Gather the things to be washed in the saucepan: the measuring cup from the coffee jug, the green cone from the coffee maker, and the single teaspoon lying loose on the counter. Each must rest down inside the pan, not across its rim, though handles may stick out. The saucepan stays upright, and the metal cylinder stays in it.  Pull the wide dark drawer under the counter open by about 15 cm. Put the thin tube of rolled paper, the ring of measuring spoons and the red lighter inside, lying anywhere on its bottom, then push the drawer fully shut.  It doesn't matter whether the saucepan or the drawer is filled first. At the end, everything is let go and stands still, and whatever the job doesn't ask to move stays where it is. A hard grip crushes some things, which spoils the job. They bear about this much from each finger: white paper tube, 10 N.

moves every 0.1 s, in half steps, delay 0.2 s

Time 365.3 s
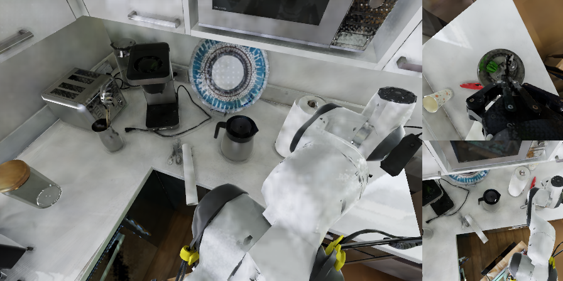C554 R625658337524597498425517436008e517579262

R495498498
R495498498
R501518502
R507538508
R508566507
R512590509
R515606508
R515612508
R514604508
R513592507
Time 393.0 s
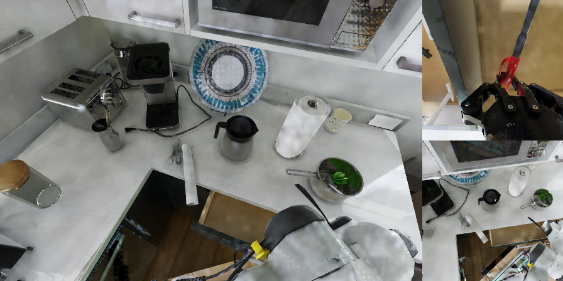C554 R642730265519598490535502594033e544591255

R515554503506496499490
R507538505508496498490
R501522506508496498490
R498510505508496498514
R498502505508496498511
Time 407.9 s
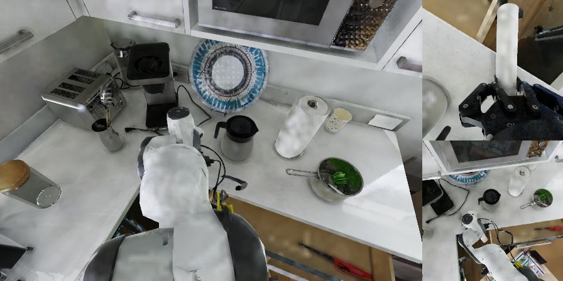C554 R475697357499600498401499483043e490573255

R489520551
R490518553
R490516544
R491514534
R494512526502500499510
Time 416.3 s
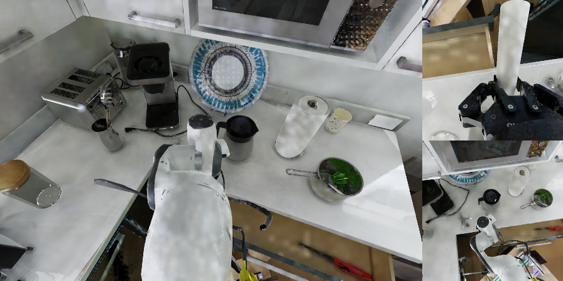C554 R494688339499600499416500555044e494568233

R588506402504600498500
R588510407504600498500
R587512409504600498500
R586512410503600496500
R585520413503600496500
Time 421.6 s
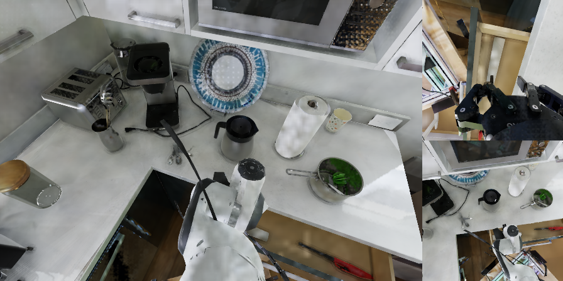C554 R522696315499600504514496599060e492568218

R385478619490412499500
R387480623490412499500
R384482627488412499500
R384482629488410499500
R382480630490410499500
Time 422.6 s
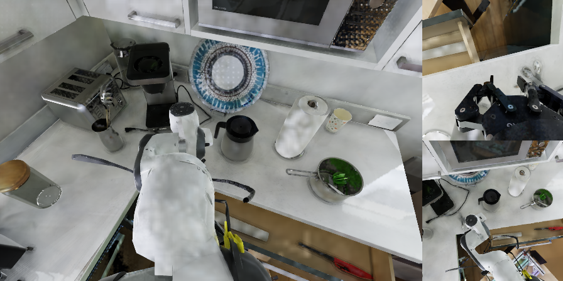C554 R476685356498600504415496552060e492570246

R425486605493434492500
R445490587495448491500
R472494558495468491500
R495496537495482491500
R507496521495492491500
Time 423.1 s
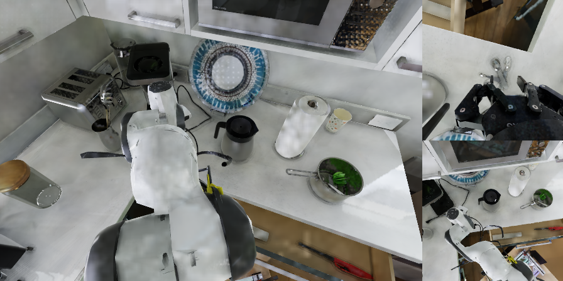C554 R457682374495600502401495510060e488576262

R511494512495496491500
R511492508497498490500
R513492507497500490500
R510494506498500492500
R505498504497502495500
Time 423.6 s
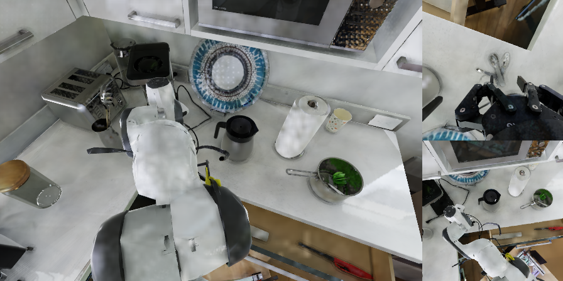C554 R456682377496600501400496504060e488578266

R502502504
hold
hold
hold
hold
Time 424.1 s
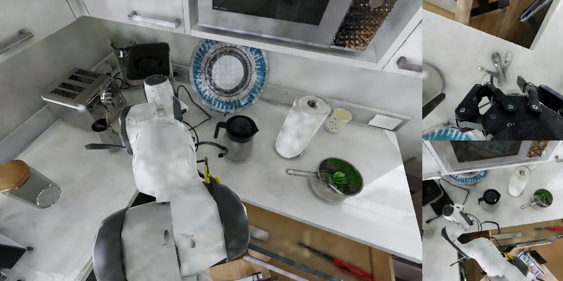C554 R457681377499600500400499504060e487579267

hold
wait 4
R497522499500496500500
R496544500500492500500
R494574501500490500500
R493598504503490501500
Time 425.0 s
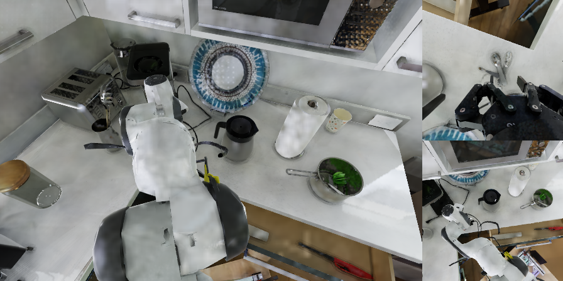C554 R457682377500600499400500505060e487579268

R494602506504490503500
R498598505504492503500
R500576504504492503500
R501556506505494502500
R500532504505494502500
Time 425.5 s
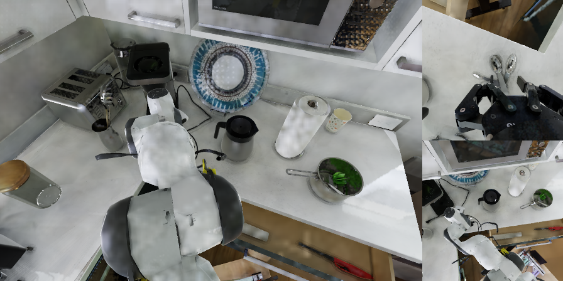C554 R456697377500600498400500502060e486582273

R500516504505494502500
R499508503505494502460
R499506503505496502460
R499506503506496503460
R502506504506496503460
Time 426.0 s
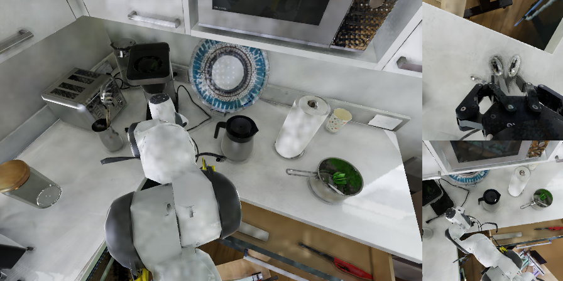C554 R456702377501600497400501502051e486584275

R502506499504496503464
R503504496503496501474
R502502495501498502484
R502500495500500500486
R502502495500500500486
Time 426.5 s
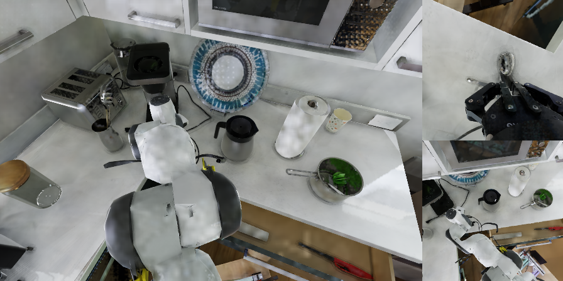C554 R456702378500600500400500500013e486584275

R502502495498500501487
R501486497
R501470497
R499440498
R499414498
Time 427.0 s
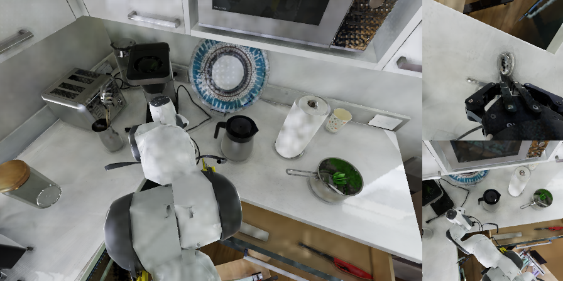C554 R456702378500600501400500499013e486583274

R498406496
R496408497
R495434498
R491460500
R491480500495502503490
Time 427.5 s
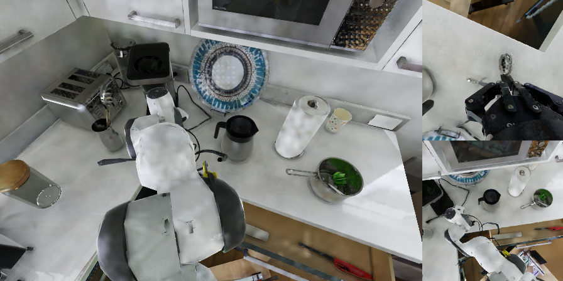C554 R457691378501600502400501499013e487580270

R489488501495502503490
R489490501495502503490
R489490501495502503490
R490490503
R490490507
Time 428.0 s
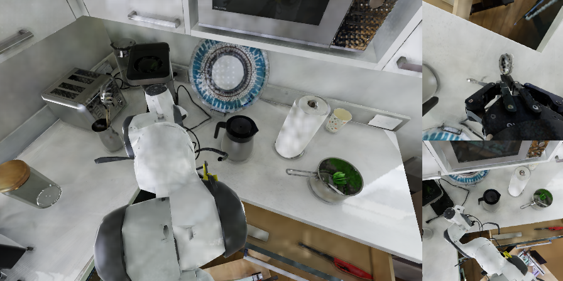C554 R458689377501600502400501499013e487579268

R492496507
R497502506
R498506505
R502506504
R501504502
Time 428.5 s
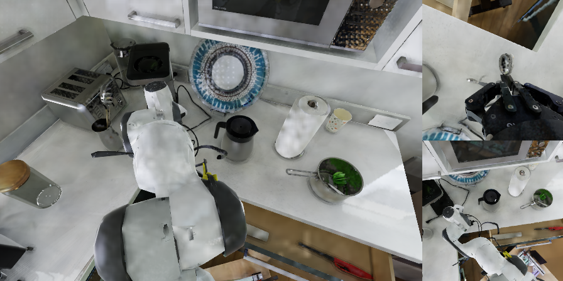C554 R456687377500600500400500500013e487580269

hold
hold
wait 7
R517498486500498500490
R534498475500496500490
R569498447500492500490
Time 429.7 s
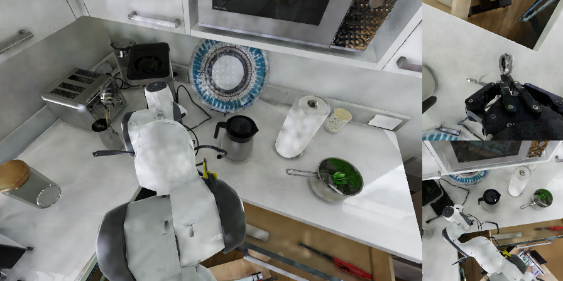C554 R456688378500600500400500500013e487580270

R598496420500488500490
R624496396503486501490
R639494383505484502490
R645494373505484502490
R645494369505484502490
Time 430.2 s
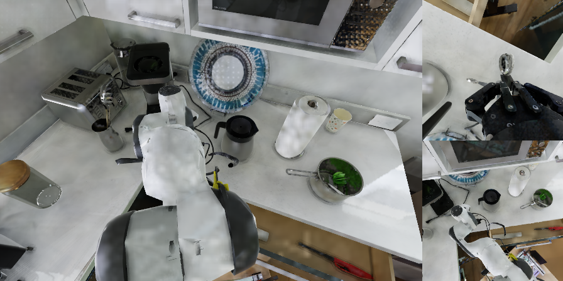C554 R471688370500600497400500493013e490576262

R643496370507484501490
R640496372507482501490
R636498374507482501490
R635498376508482502490
R635500379508482502490
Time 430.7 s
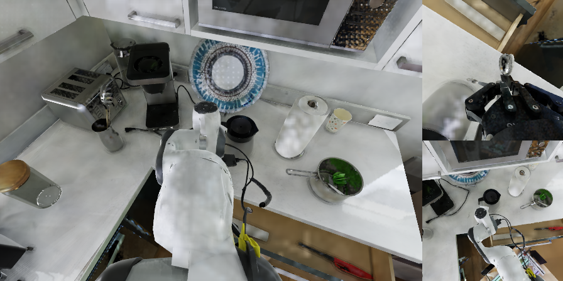C554 R499687349500600496402499482013e495569243

R636500381509482500490
R637500383509482500490
R637500383508480498490
R639500383507480496490
R638502386506480494490
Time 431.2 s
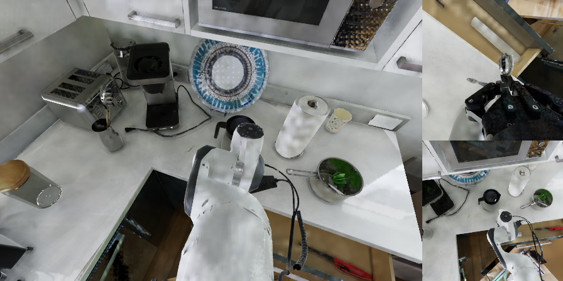C554 R526686328497600497404496472013e497568227

R637502387506480494490
R638502389506480494490
R637502392504480495490
R637502392504480495490
R634508395503480496490
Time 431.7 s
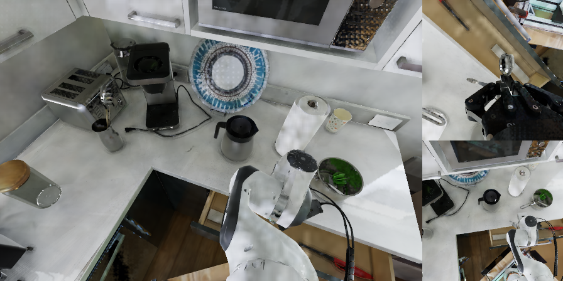C554 R554686307497600498408497461013e498568216

R634510400503480496490
R603536430502484495490
R577562458501488493490
R544584485498492492490
R524598498496494493490
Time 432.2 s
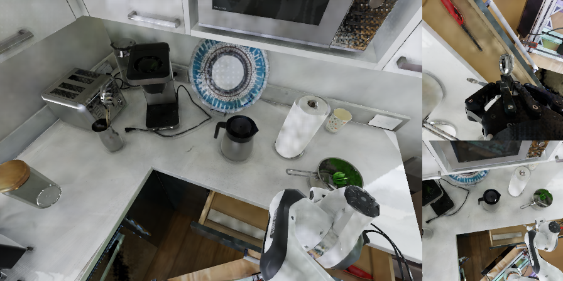C554 R576687288496600501412498452013e500569213

R511604503497496495490
R506602506
R506600506
R506598506
R507596505
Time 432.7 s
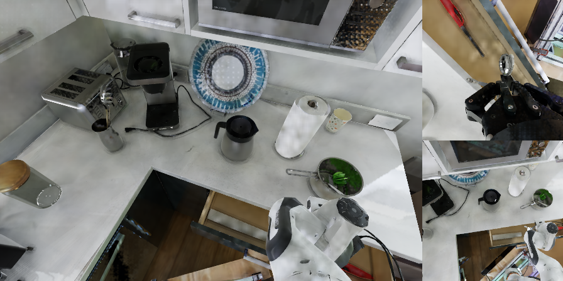C554 R580702286498600500413498450013e506568224

R508596502
R509594500
R511592499
R510590497497498495490
R510586497497498495490
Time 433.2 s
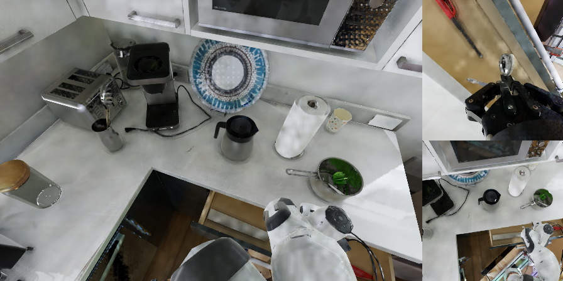C554 R579718287497600501413498450013e511570240

R512584498496498493490
R519582497496498493490
R522578495496500493490
R522576495497500495490
R522566495499500494490
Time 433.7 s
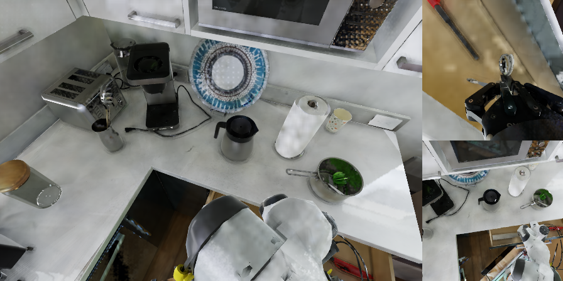C554 R578732287497600501414498449013e516576256

R522558495499500494490
R520538496499500494490
R520522496499500494490
R519510497499500494520
R517504498499500494520
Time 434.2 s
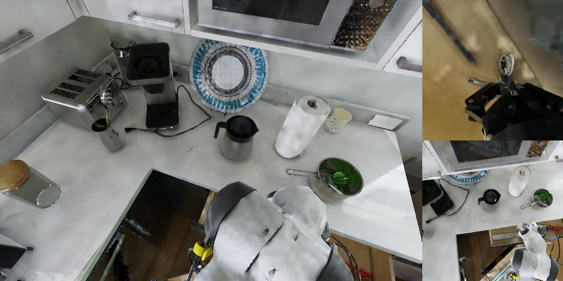C554 R578743287496600500414497449013e522582264

R514502497501500493519
R513502495499500494510
R508504493
R505504493
R502504495
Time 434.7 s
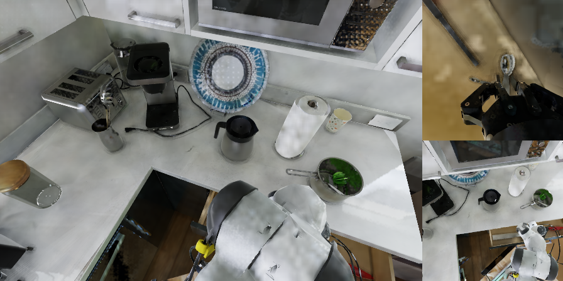C554 R580743287498600500414499449033e523583265

hold
hold
hold
hold
hold
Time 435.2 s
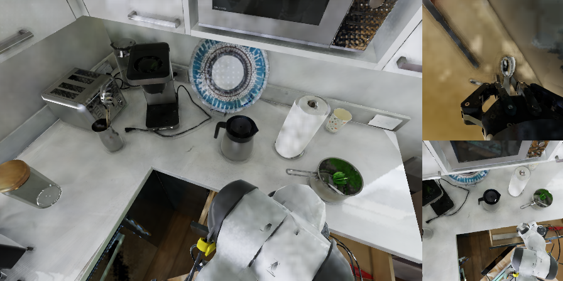C554 R581744286499600499414499449033e523583266

R498480501
R498464501
R497444499
R491428500
R481414499
R476408497503504505500
R471394497504504507500
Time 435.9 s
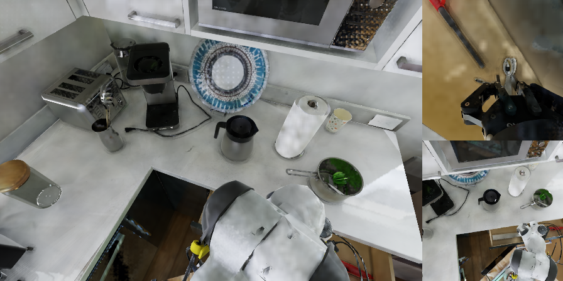C554 R584738287502600499415501448033e520581263

R469384497502504508500
R468362495502504508500
R468344495504504507500
R470354466506526506500
R473370437506546506500
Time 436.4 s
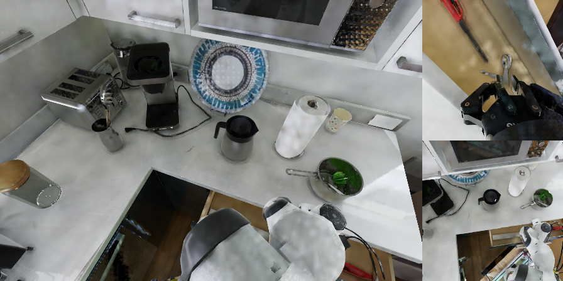C554 R584723287502600498415501448033e514573249

R481418401505568504500
R483460380502582504500
R483490373499588503500
R483506373496590502500
R485508376496592502500
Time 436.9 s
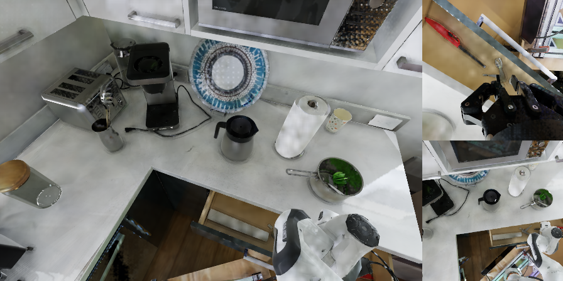C554 R584702278500600502404500473033e505568220

R489508379496592500500
R492516381497594499500
R493526383497594499500
R494556405499576498500
R495584428501560497500
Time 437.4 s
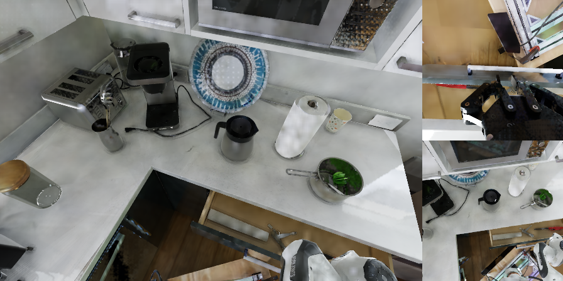C554 R584705253499600502407498537033e499569213

R495606457501536497500
R495618478500522500500
R503606496498510501500
R511588503
R514558497490498499500
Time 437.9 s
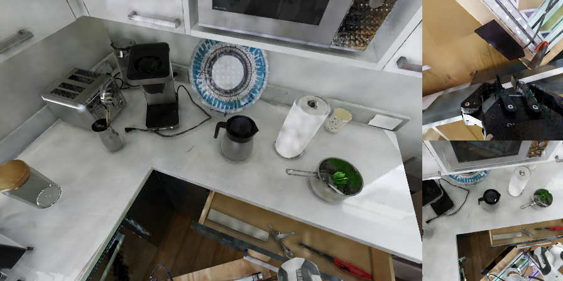C554 R583717244501600508422496563033e504569217

R516532491490496499500
R515514490493496499500
R510504493
R507500496
R506500499
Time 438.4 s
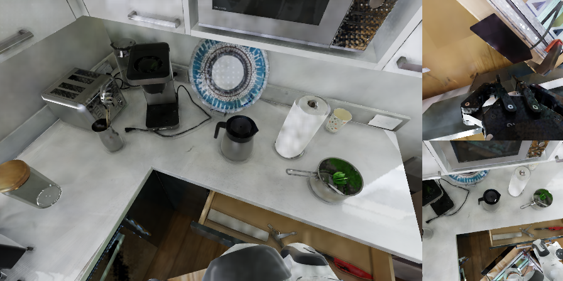C554 R583728245501600505423498564033e516571236

R504500498
hold
hold
hold
hold
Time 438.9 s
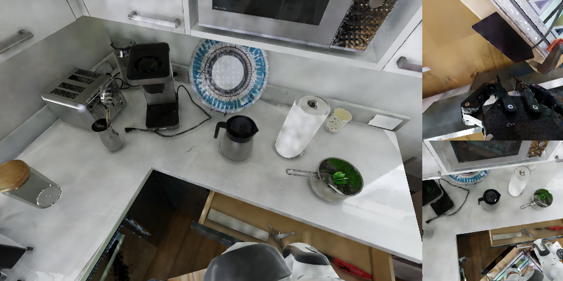C554 R584728245502600506423498563033e516571236

hold
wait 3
R500500509
R504500516503500501500
R508500527504500500500
R509500534506500499500
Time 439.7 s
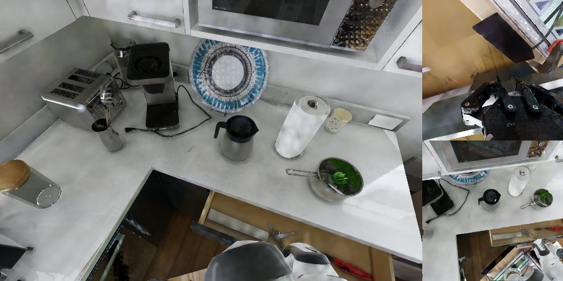C554 R584728245502600505423498563033e516571237

R513502545506500499500
R516502550508500498500
R521502564512500496500
R527500579515500494500
R532498588517500493500
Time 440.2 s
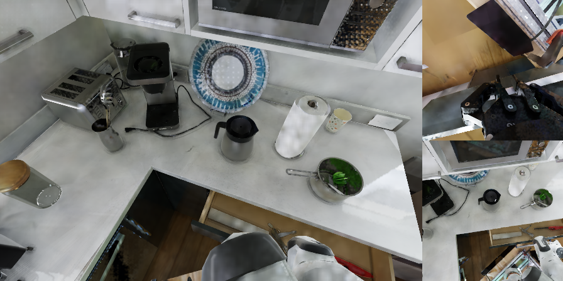C554 R586728250503599510423496564033e517572240

R533498594518498495500
R534496596518498495500
R534496596519498494500
R535496595519500494500
R534494593521500493500
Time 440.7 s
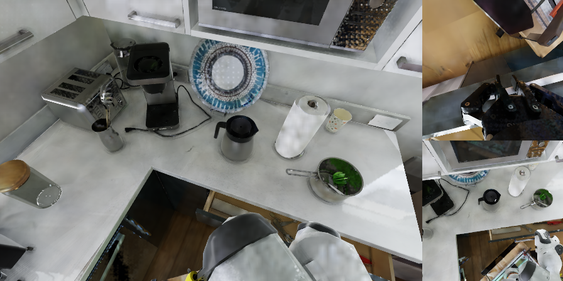C554 R590728262506598518423493563032e519574246

R534494593521500493500
R535494595521500493500
R535494590519498494500
R534492588516498496500
R531492579512500498500
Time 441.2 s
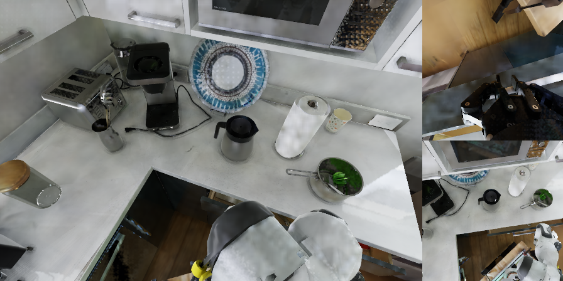C554 R595729278511595530423489562032e521577253

R527492572508500498500
R524492562506502499500
R521492552504504500500
R518492545504506500500
R517492541504506500500
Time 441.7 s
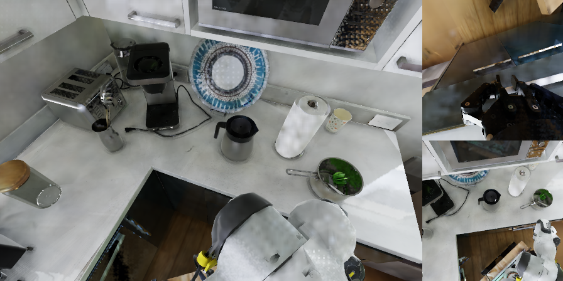C554 R599729289511593534421488560032e523579257

R517492539503506501500
R516492537503506501500
R513492532503506501500
R512492526
R509492520
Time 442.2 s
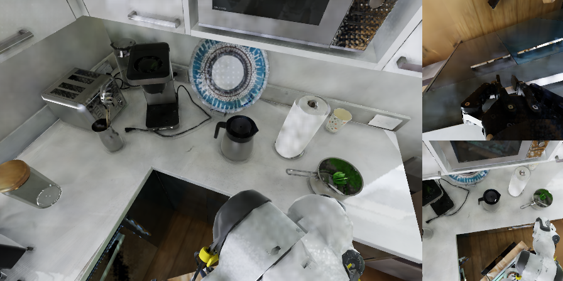C554 R601729293511593535421487559032e524580259

R509492516
R508492514500506500500
R508490514
R507490512
R507490510
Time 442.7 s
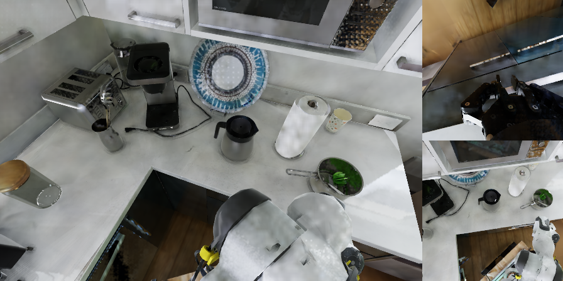C554 R601729295511593536421486560032e524580260

R507490510
R507490510
R507490510
R507490510
R507490510
R507490510
R507490510
R507490510
R501486493
R495480473
R487452450501500497540
R476424427501500497540
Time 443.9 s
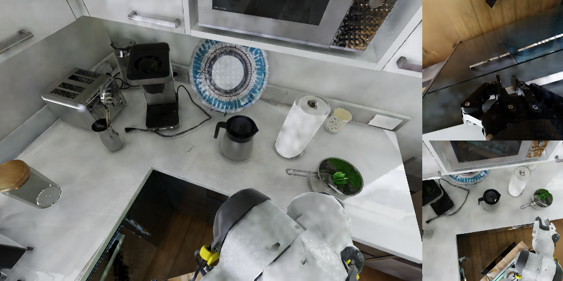C554 R601729295511593535422486562032e524581260

R466398416501500497540
R452382412502498499540
R444396426503498501532
R442418438503498501523
R444454455503498501514
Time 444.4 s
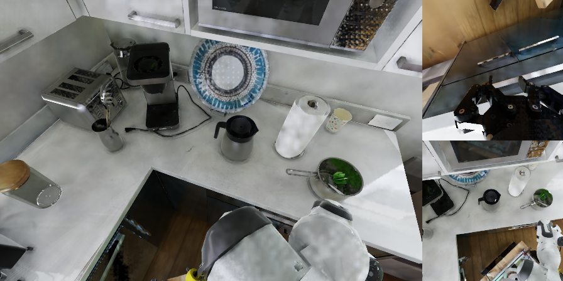C554 R604716286513593534422488562069e518574248

R451482465
R460502472
R467512472
R472514474
R474514473
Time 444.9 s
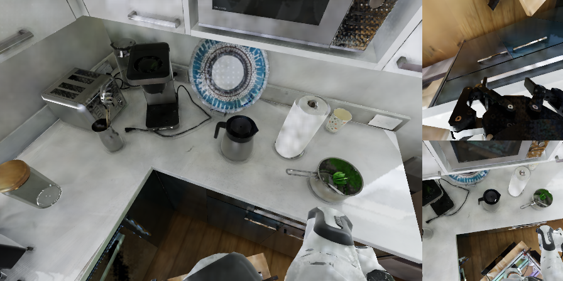C554 R600706283513592537422486562088e510569233

R479510477
R487504484
R493498492
R499496498
R502496499
